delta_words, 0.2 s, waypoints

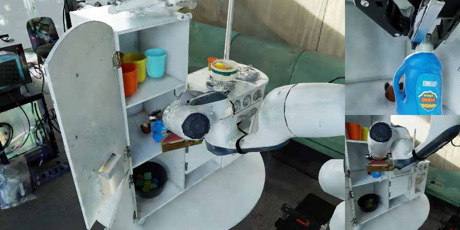R -42 552 872, -30 40 86, 94 1 33, 26. Camera 589, 0 54 84, 100 0 0

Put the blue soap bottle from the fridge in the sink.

R right 2 up 17 near 5 tipaway 0 close 26
